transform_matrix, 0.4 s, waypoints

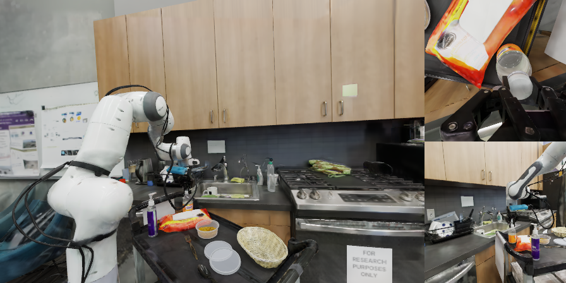R 588 217 147, 5 0 -100, 0 100 0, 35. Camera -176 -538 495, 81 58 -4, 58 -81 -5
matrix: -0.999 0.003 0.047 0.588 0.003 1.000 -0.002 0.217 -0.047 -0.001 -0.999 0.147; gripper: 0.035

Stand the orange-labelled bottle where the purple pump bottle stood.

matrix: -0.998 0.012 0.066 0.592 0.010 1.000 -0.016 0.219 -0.066 -0.015 -0.998 0.139; gripper: 0.000
